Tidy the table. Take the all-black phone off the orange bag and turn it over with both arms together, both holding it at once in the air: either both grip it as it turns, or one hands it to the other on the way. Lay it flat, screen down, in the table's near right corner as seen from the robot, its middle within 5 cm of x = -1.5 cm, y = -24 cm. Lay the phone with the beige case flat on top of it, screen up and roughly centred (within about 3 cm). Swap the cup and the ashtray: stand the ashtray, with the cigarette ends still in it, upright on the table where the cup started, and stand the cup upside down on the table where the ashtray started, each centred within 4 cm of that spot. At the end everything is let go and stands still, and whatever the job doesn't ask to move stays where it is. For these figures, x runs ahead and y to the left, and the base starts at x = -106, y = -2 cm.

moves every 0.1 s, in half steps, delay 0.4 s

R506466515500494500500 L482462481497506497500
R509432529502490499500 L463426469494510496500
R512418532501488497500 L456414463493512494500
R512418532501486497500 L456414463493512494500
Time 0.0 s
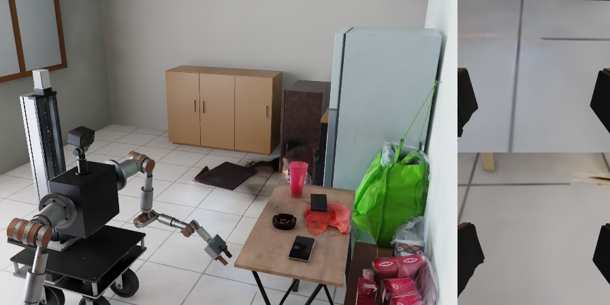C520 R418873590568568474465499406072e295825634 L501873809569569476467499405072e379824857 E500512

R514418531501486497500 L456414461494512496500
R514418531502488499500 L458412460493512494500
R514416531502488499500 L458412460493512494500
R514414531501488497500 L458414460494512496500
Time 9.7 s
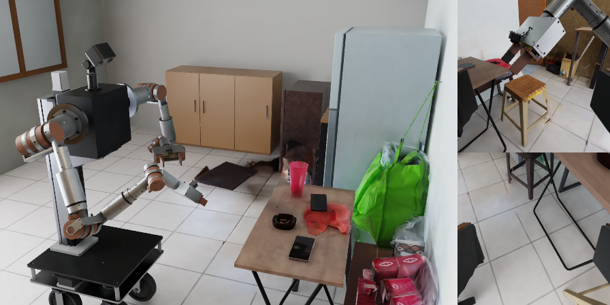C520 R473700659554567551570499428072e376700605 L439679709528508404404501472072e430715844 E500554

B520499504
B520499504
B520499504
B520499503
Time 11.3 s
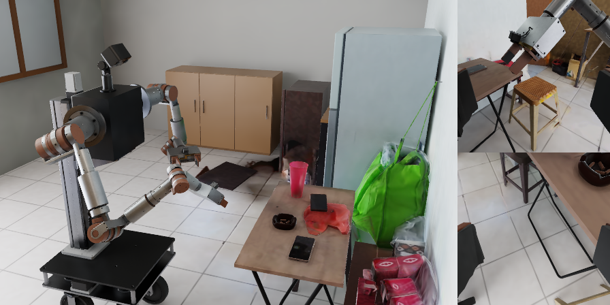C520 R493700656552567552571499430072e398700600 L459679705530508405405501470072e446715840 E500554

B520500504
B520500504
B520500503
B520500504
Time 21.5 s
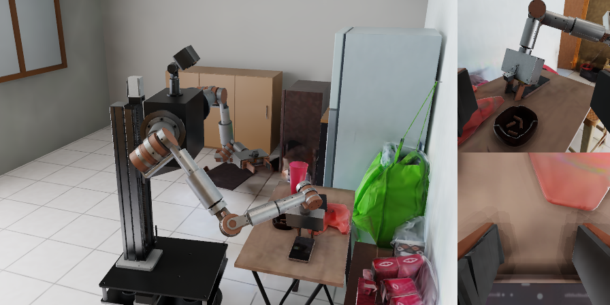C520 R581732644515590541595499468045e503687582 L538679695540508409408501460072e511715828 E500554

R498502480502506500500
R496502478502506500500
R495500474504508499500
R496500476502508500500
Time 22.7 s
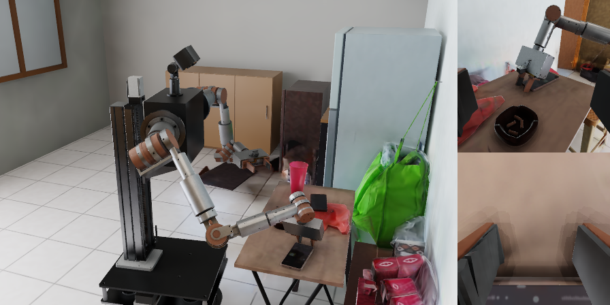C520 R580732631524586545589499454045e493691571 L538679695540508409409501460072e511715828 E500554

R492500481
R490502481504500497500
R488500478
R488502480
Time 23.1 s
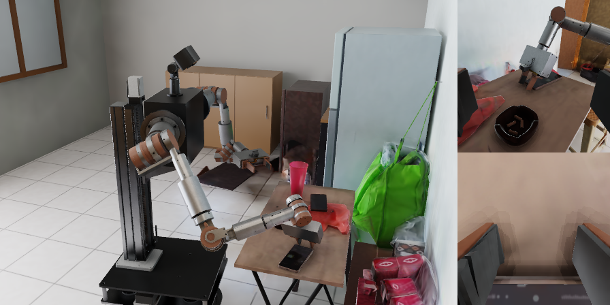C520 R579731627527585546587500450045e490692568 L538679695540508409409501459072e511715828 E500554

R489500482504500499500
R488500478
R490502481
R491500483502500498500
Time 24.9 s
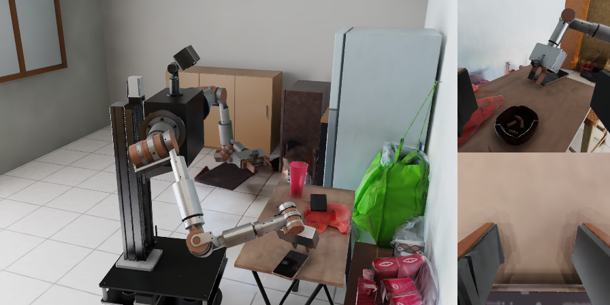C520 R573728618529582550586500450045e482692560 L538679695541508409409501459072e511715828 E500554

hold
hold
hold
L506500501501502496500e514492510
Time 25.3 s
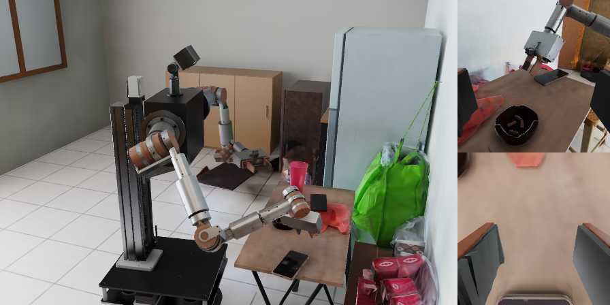C520 R577717623530581550586499450045e489688562 L538679695541508409409501459072e511714828 E500554

L523502506503508485500e549474534
L550504515507514474500e591446565
L579502532512518465500e620414588
L602492548515520459500e627384603
L624478567517516458500e618360608
L628460578517512462500e597348604
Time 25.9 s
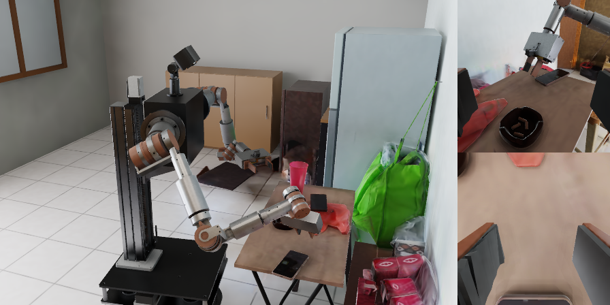C520 R577717623530581550586500450045e489688562 L543680697536506407407510465072e521707836 E500554

L621446581517510468500e568352591
L597444572512506475500e540378572
L560460548507502484500e518424543
L524484518505500493500e507470515
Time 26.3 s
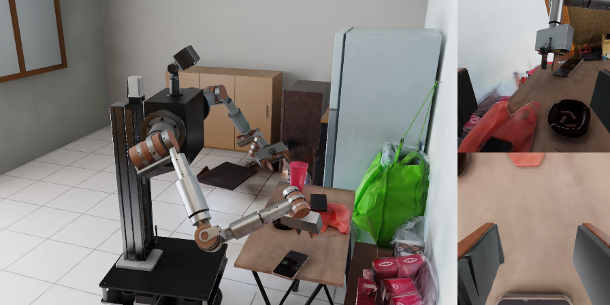C520 R577717623530581550586500450045e489688562 L562678707525508404409536479072e541687853 E500554

L505496503
hold
hold
hold
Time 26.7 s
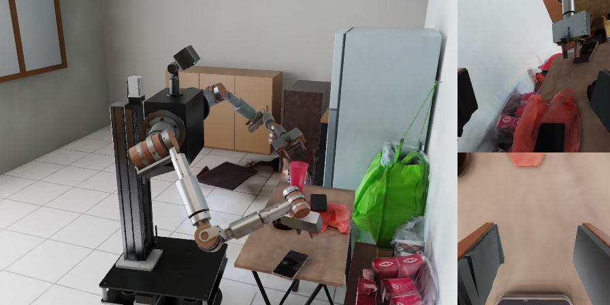C520 R577717623530581550586500450045e489688562 L579669719523512403415551486072e550666867 E500554

L504494497499500496500e500504498
L511482494497502486500e499510492
L518468489495506474500e499516486
L530456486493506465500e500522480
L538450485494506454500e499528472
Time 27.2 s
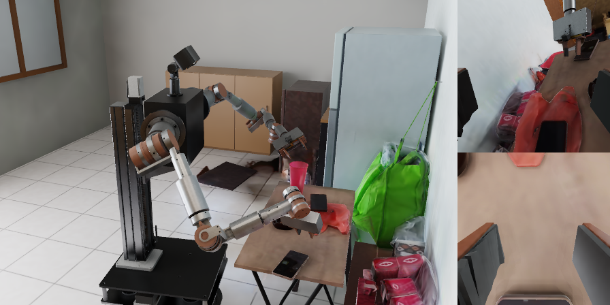C520 R577717623530581550586500450045e489688562 L580669719523512403415551486072e550665867 E500554

L546452487496506446500e500532465
L557462491501504441500e496540458
L569478499505502440500e493544452
L578494506510500441500e493544449
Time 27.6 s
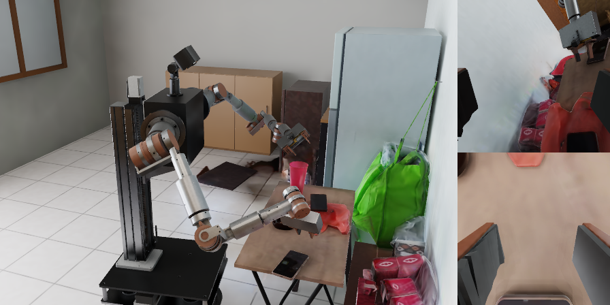C520 R577717623530581550586500450045e489688562 L585660716520502402431572488072e550670862 E500554

L586518513516498446500e489544443
L589544520520496454500e487544439
L589570528523496461500e484544438
L580594534527496471500e482542436
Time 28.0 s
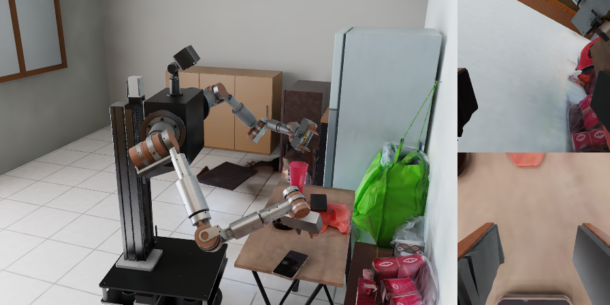C520 R577717623530581550586500450045e489688562 L596656716516498401464593492072e549677854 E500554

L568612538529498480500e480540435
L548628538529502491500e480534435
L523634534526506499500e478530437
L499632529521510506500e479526441
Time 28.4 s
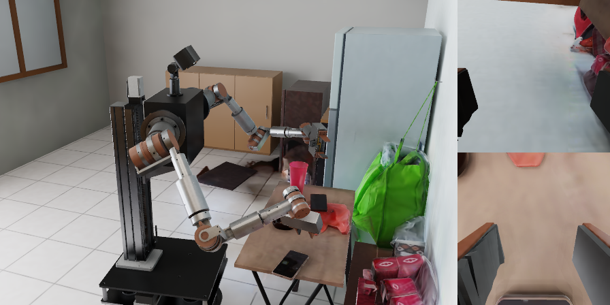C520 R577717623530581550586500450045e489688562 L613669720518510402498600509072e546687842 E500554

L481622520518512511500e480522445
L470606512514512512500e481518453
L465582507508512511500e485514462
L468560504506510511500e487508472
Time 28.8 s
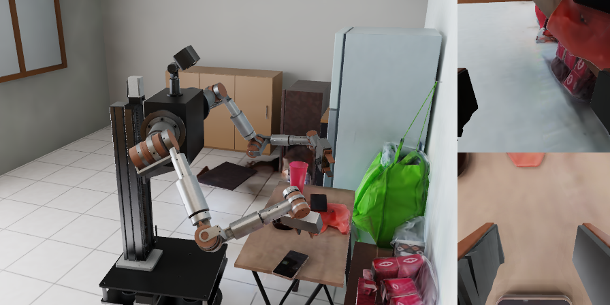C520 R577717623530581550586500450045e489688562 L621697728515529406505595530072e542694829 E500554

L480532502503504508500e493504483
L494510499e497502492
hold
hold
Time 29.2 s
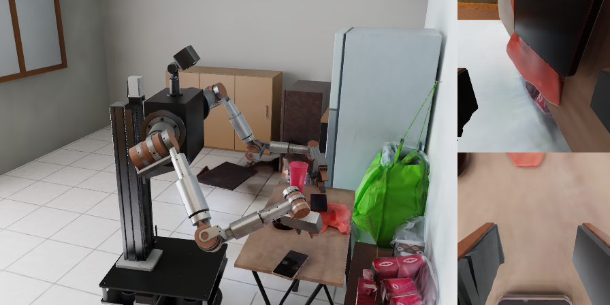C520 R577717623530581550586500450045e489688562 L614718731504540408500592540072e538697820 E500554

hold
hold
L500502490
L502502479500502500500
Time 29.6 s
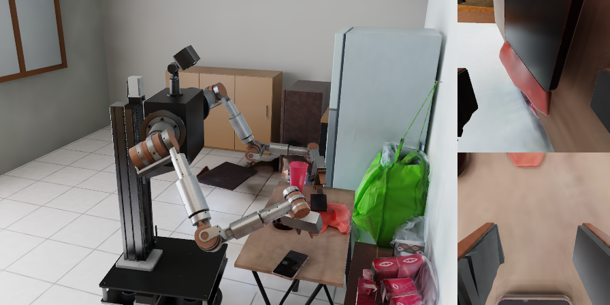C520 R577717623530581550586500450045e489688562 L613720731502540409499592540072e538698818 E500554

L502502477
L502502479
L501504482
L501502484500502500500
L502500487
L502500489
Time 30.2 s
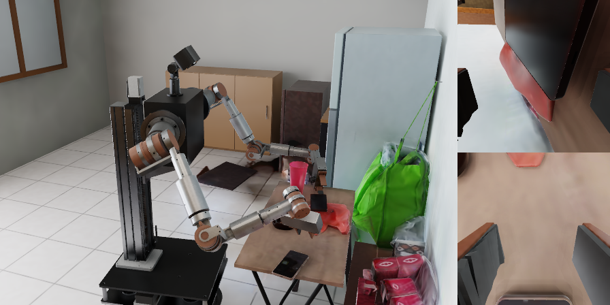C520 R577717623530581550586500450045e489688562 L613721727501540408499592540072e538697816 E500554

L500500488
L500500488
L500500490
L500500490
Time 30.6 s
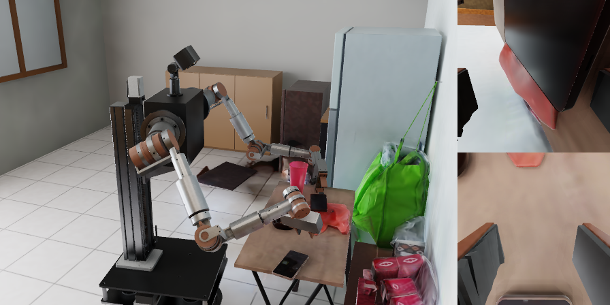C520 R577717623530581550586500450045e489688562 L613722724500540408499592540072e539696814 E500554

L501502492500502500500
L501502492
L501500494
L501500494
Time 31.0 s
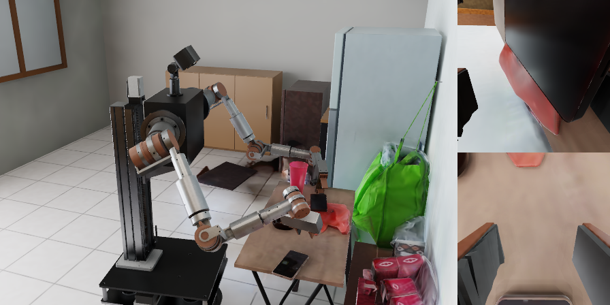C520 R577717623530581550586500450045e489688562 L613722722500540408499592540072e540696813 E500554

L501500494
L501498494
L501500496
L499500496
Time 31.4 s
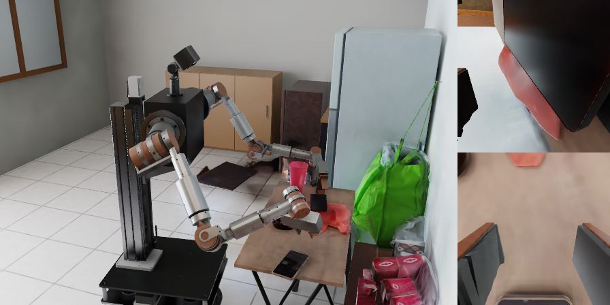C520 R577717623530581550586500450045e489688562 L613723721500540409500591540072e540695812 E500554

L499500496
L501500496
L501500494
L501500494
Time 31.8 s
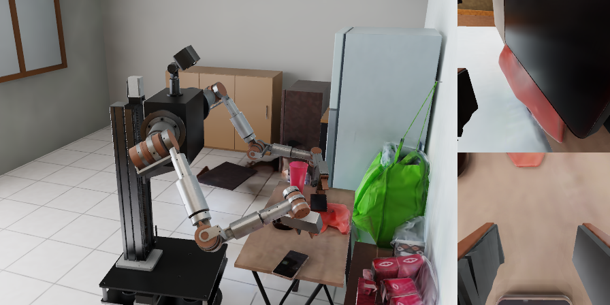C520 R577717623530581550586500450045e489688562 L614723720500540408500592540072e541694811 E500554

L499500496
L499500496500502500500
L499500496
hold
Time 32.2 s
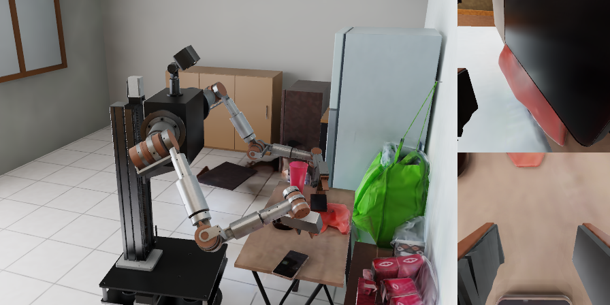C520 R577717623530581550586500450045e489688562 L614723719500540408500592540072e541694810 E500554

hold
hold
hold
L502496500498500498460
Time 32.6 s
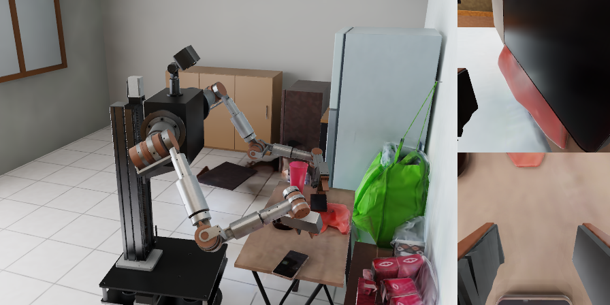C520 R577717623530581550586500450045e489688562 L614723718499540409500591540072e542694810 E500554

L500492500494500499460
L500490500492500501460
L500490502492500501463
L500490502494500499478
L500494502494500499483
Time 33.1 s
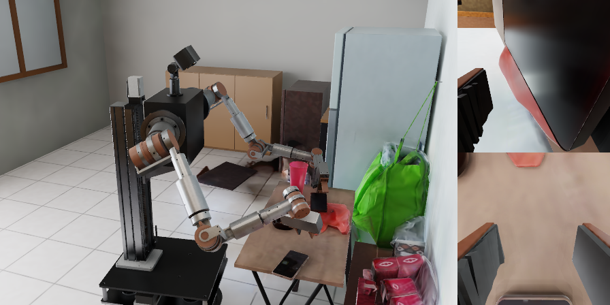C520 R577717623530581550586500450045e489688562 L614723718499539408501592539044e541694810 E500554

L498494502494500499484
L498494502494500501485
L500494502494500501490
L500492502494500499490
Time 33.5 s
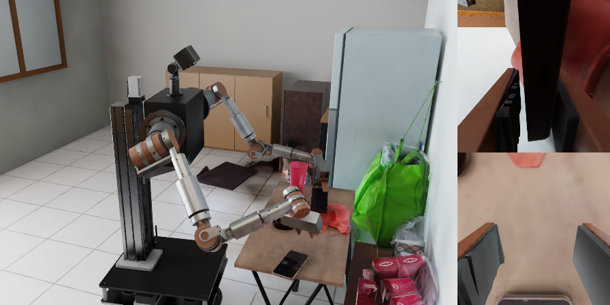C520 R577717623530581550586500450045e489688562 L614719718499533405501595533015e541694809 E500554

L500492500
L500494500
L498454500
L498414500
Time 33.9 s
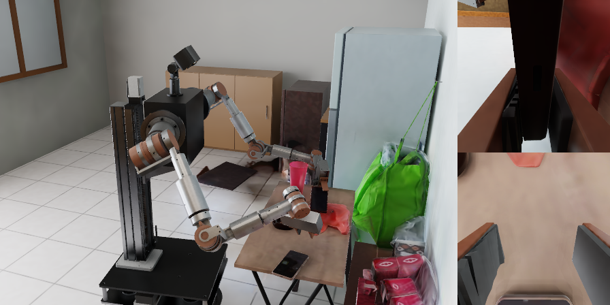C520 R577717623530581550586500450045e489688562 L614718718499529404501596529012e541694809 E500554

L500398502
L502398502
L502440500
L500484500
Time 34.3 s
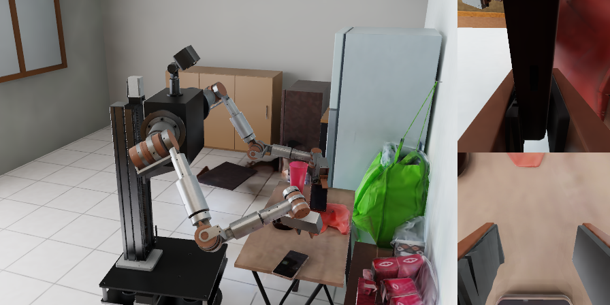C520 R577717623530581550586500450045e489688562 L613712718499529404500596529011e541694809 E500554

hold
hold
hold
hold
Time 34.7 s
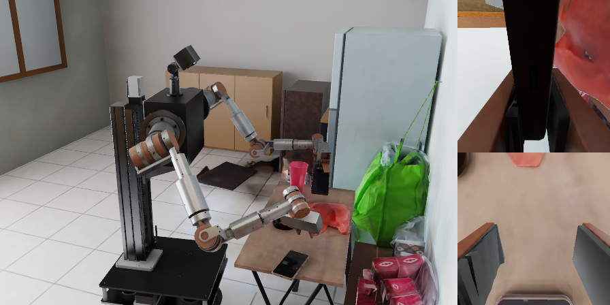C520 R577717623530581550586500450045e489688562 L614696718499528404502596528011e543692810 E500554

hold
L500472502498504490490e508494509
L489406508495514462490e523480534
L459342512492528432490e541464566
L410320510489542417490e548450585
L367342508489548421490e544444585
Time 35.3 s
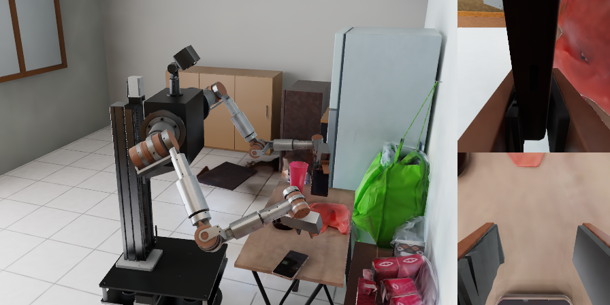C520 R577717623530581550586500450045e489688562 L614696718499528404502596528011e543692811 E500554

L359386510495546438490e534448573
L400440508497532464490e523464547
L460480505499512486490e508484519
L492498501
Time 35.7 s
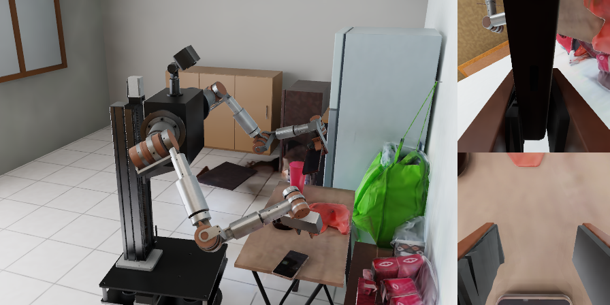C520 R577717623530581550586500450045e489688562 L600664720488523404553584514011e550685823 E500554

hold
hold
hold
R498498509504500499500e496502499
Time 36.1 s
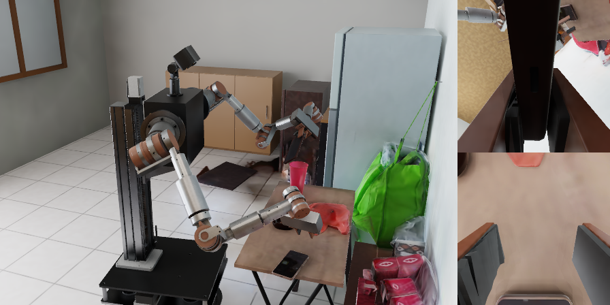C520 R577717623530581550586500450045e489688562 L583653721476526406572569500011e555679832 E500554

R494492532512496498500e496504503
R489484561520492500500e498506509
R481472587529490501500e501508514
R477460606537490501500e499512516
R471448617545490504500e497514519
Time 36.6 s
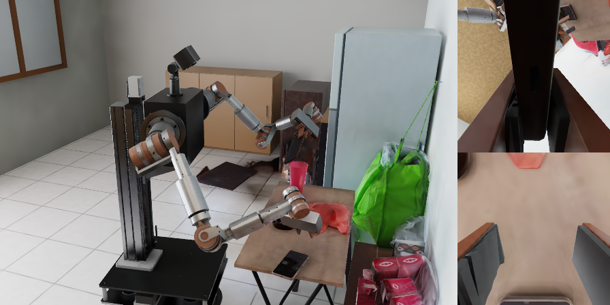C520 R577717625530580552587500450045e489689562 L584653721476526406572569501011e555679832 E500554

R465436620550490507500e498514521
R463426619553492511500e498516525
R465416610556494514500e497516525
R469412595556496518500e497516525
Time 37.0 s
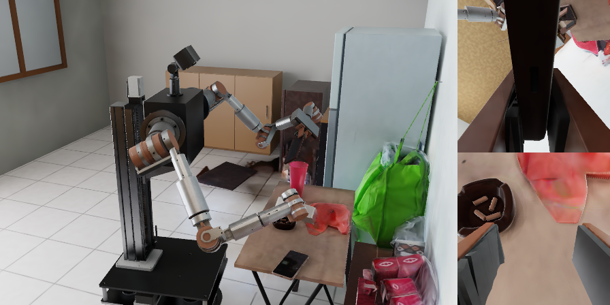C520 R573710644525565572590512458045e488691565 L584653721476526406572569501011e555679832 E500554

R476410580555498520500e497514525
R483414564551500523500e497514525
R491424549547500524500e496512523
R499436537541502525500e496512521
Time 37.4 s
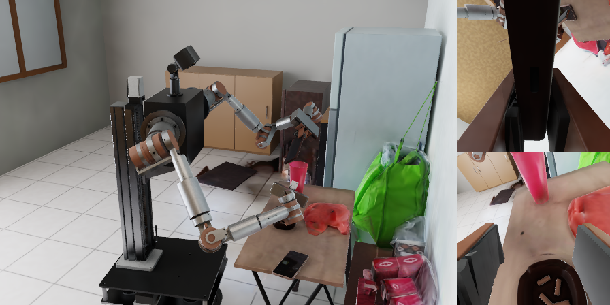C520 R566693668517532593590534472045e487694569 L584653721476526406572569501011e555679832 E500554

R503448526535502524500e497510519
R506460519528502521500e497508515
R506474513519502515500e498504511
R501486506512500508500e499502506
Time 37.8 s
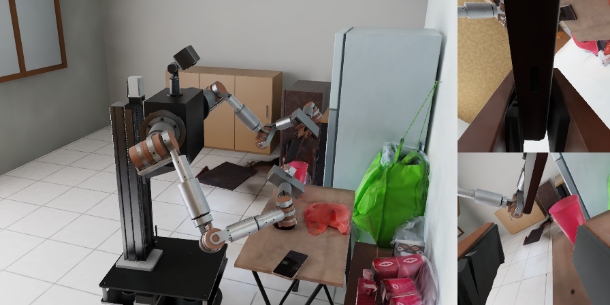C520 R563675681515498599582556488045e487697574 L584653721476526406572569501011e555679832 E500554

R500494502e498500502
hold
hold
hold
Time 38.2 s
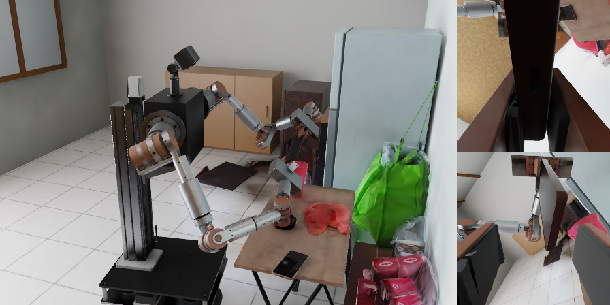C520 R564667685518482597573568499045e486699577 L584653721476526406572569501011e555679832 E500554

hold
R516502530e515502528
R539504590504498501500e542502586
R538500607507496503500e549498599
R516494560e527496554
R503496514
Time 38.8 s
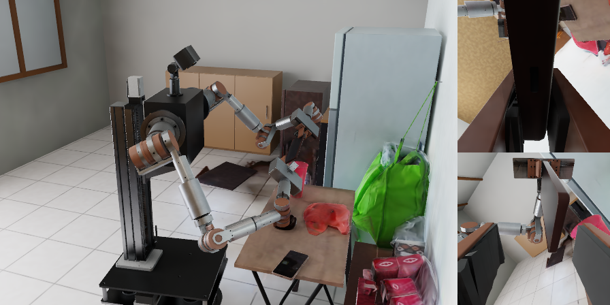C520 R565668686518481597573569500045e487699579 L584653721476526406572569501011e555679832 E500554

hold
hold
hold
R500498500500500498460
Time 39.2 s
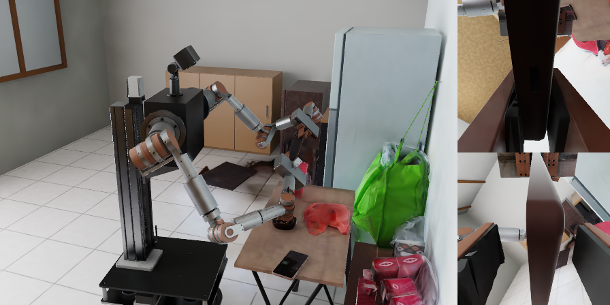C520 R570668701516479596571570503045e493699592 L584653722476526406572569501011e555679832 E500554

R500498500500500500460
R500500500500500500475
R498500500500500500489
R500498500500500500489
R500498500500500500489
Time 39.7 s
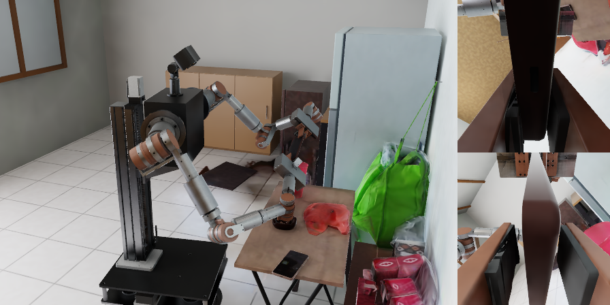C520 R570669701517479596572569503018e493699592 L584653722476526406572570501011e554679832 E500554

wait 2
R500500500494506487490 L500500500494508487490
R502500500487512474490 L500500500487514474490
R500500500484514470490 L500498500484514470490
R498500500486516470490 L500498500484516470490
R498500500486516470490 L500498500484516470490
R498500500484514470490 L500496498484514470490
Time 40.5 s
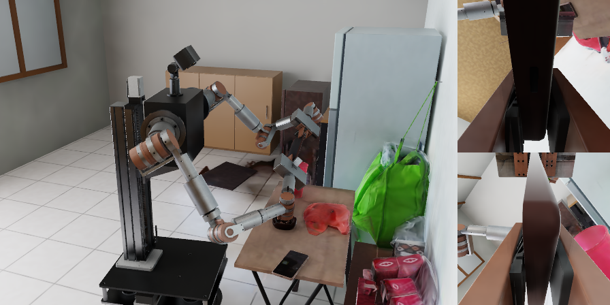C520 R571669701519482596577564497011e493699591 L584653722475524406577564496011e554679831 E500554

R500500498484514470490 L500498500484514470490
R500498498486516470490 L500498500484516470490
R498498500493508483490 L502498500493510483490
hold
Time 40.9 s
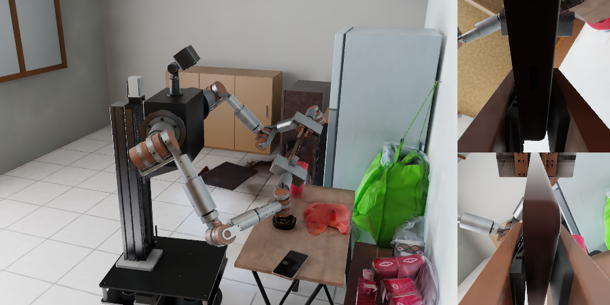C520 R572669700527487596588544481012e491700588 L583653722468520407587544480011e554680828 E500554

hold
hold
hold
L500500500500500498529
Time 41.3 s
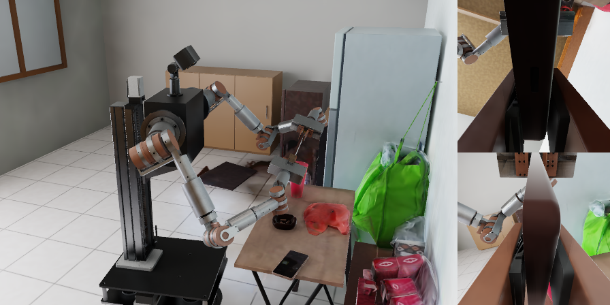C520 R572669700533490594592528471012e490700587 L583652721463518409591528469011e555679825 E500554

L500500500500500500529
L500498500500498502517
hold
hold
hold
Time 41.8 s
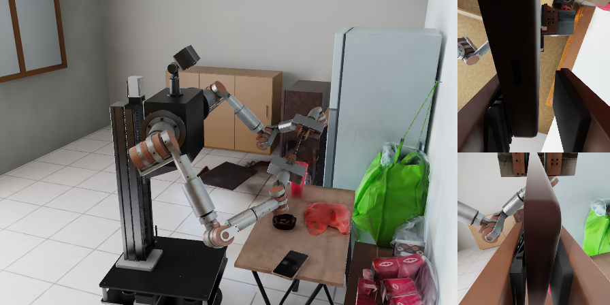C520 R571669700532490594592528472011e490700587 L583652722463518409591527468031e555679824 E500554

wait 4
L514496532e503492516
L538484595e509476549
L542478606e511470557
L523486555e508480529
L506496511
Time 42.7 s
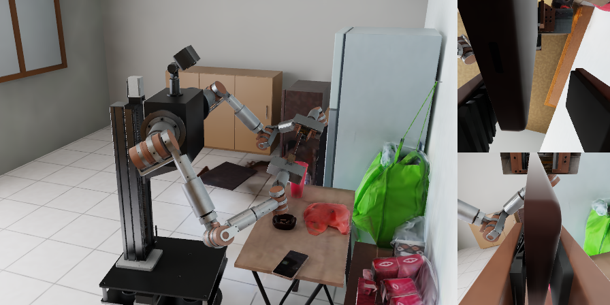C520 R571669700531490594592528472011e490700587 L584652723463518409591528469040e555679826 E500554

hold
hold
hold
hold
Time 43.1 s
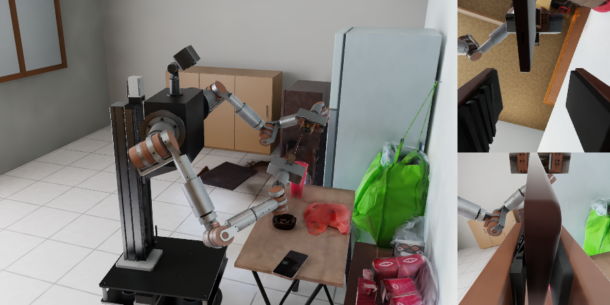C520 R571669700531490594592528472011e489700586 L590649737464518408591528470040e556676833 E500554

R495506493498504500490e490502490
R482520471496510499490e466510468
R464534446491518496490e436518443
R442542429489522494490e411518423
R421534423490522492490e397510413
R408520430492520489490e394500412
R404506442492516489490e404488422
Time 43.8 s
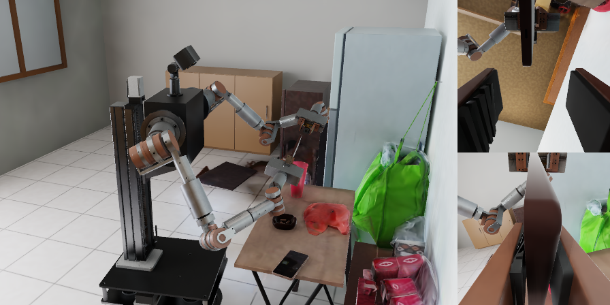C520 R568671697536491593591526467011e484701582 L590649738464518408591528470040e556675834 E500554

R415496459494510491490e424484439
R445494476497506494490e452488462
R476500490e481494485
R494500499
